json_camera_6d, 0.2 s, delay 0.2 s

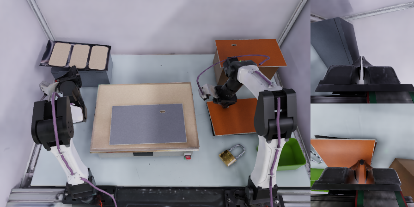R 306 7 1040, -24 54 81, -11 -84 53, 11. L -361 -151 1012, -45 -76 47, 14 -58 -80, 2. Camera 937, -2 -54 -84
{"right": {"position": [0.306, 0.007, 1.040], "rotation": [-0.964, -0.033, -0.263, -0.115, -0.842, 0.527], "gripper": 0.011}, "left": {"position": [-0.361, -0.151, 1.012], "rotation": [-0.883, 0.290, -0.369, 0.143, -0.582, -0.801], "gripper": 0.002}}

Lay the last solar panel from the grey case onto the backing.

{"right": {"position": [0.308, 0.007, 1.040], "rotation": [-0.965, -0.034, -0.260, -0.112, -0.842, 0.527], "gripper": 0.000}, "left": {"position": [-0.361, -0.178, 0.973], "rotation": [-0.862, 0.250, -0.441, 0.261, -0.527, -0.809], "gripper": 0.000}}
